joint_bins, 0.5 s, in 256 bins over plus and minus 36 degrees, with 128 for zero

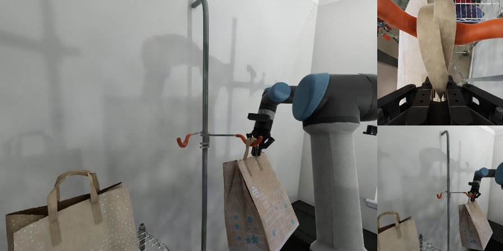R joints -228 -70 70 -71 -74 -144, 520 -272 310, -3 43 -90, 100 6 0, 10. Camera 44 609 596, 71 -68 -17, -69 -72 1

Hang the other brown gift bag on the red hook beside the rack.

122 119 133 134 126 123 0
